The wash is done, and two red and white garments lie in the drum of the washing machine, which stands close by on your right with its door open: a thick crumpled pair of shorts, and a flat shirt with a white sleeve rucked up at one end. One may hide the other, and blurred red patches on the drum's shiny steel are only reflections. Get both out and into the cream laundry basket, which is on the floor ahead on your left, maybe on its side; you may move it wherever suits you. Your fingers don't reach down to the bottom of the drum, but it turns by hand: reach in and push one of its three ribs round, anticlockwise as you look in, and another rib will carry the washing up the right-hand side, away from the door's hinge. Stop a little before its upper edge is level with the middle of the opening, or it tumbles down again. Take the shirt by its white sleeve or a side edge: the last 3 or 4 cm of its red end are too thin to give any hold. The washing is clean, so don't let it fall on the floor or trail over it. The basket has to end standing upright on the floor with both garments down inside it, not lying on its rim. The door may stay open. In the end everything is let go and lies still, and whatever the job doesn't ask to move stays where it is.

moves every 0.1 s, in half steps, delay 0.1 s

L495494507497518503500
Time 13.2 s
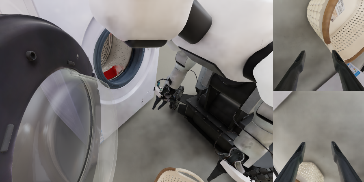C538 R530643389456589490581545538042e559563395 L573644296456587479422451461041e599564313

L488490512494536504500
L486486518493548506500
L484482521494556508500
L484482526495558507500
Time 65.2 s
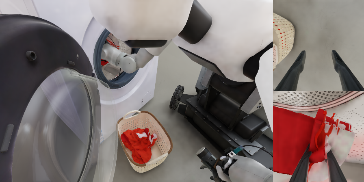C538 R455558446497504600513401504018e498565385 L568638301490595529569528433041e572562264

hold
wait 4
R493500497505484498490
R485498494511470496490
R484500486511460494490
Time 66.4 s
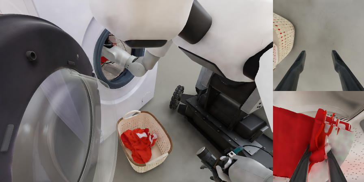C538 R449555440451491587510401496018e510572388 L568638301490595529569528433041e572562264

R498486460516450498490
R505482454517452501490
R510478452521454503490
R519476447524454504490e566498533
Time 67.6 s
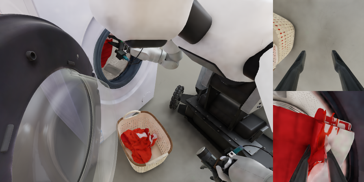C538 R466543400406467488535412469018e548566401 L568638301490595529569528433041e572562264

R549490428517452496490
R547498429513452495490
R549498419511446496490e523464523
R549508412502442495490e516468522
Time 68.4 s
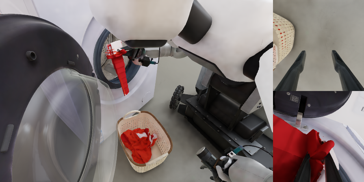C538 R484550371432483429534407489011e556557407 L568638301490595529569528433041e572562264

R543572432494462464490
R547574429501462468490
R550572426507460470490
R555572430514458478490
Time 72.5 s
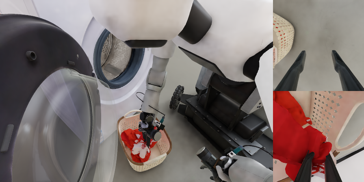C538 R514649331502588452550457425010e524577374 L568638301490595529569528433041e572562264

R496500500
hold
hold
hold
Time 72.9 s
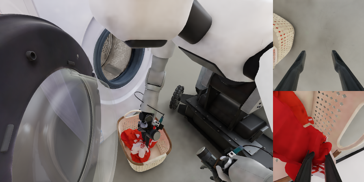C538 R514649331502588452551458425010e523577374 L568638301490595529569528433041e572562264

hold
R498498499500500500532
R500500500500500500532
R501502503500500500523
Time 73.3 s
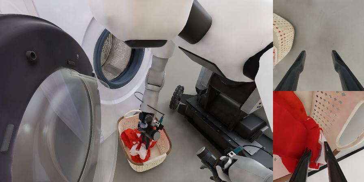C538 R514649331502588452551458425036e523577374 L568638301490595529569528433041e572562264

R499500502500500500505
hold
hold
hold
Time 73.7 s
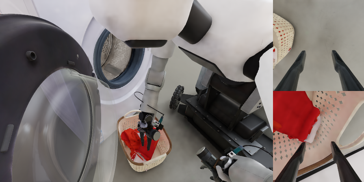C538 R513649331502587451551457425041e523577375 L568638301490595529569528433041e572562264

R499482502490492498500
R497464503478484495500
R500446515470476493500
R502432521467470494500
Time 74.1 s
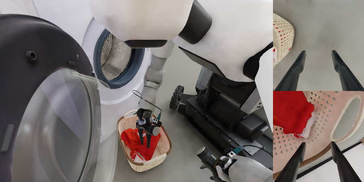C538 R513643331509581442556448435041e521576381 L568638301490595529569528433041e572562264

R512428551475460493500
R520428574480452491500
R525444583489458491500
R524458578495464491500
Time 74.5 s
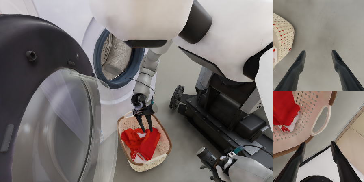C538 R516628342533568435567435465041e518571398 L568638301490595529569528433041e572562264

R521468566500470491500
R517474556501476494500
R511486529502488496500
R505496509
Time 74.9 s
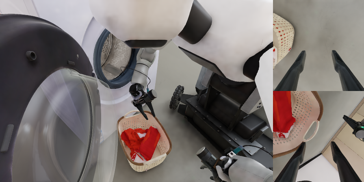C538 R520622354548566442569431480041e515564407 L568638301490595529569528433041e572562264

Re491496500
hold
hold
hold
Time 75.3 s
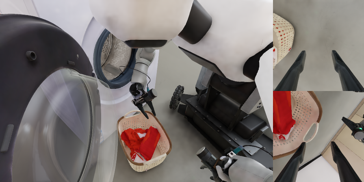C538 R521622355549566443569431480041e514563408 L568638301490595529569528433041e572562264

hold
hold
hold
hold
hold
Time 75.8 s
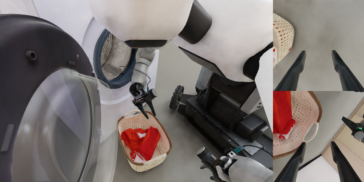C538 R521622355549566443569430480041e514563408 L568638301490595529569528433041e572562264

hold
hold
hold
hold
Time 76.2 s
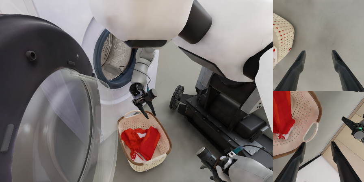C538 R521621355549565443569430480041e514563408 L568638301490595529569528433041e572562264

hold
hold
hold
hold
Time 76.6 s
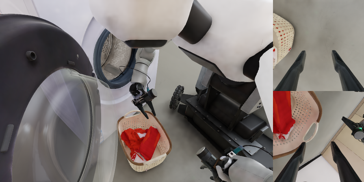C538 R521621355549566443569430480041e514563408 L568638301490595529569528433041e572562264

done
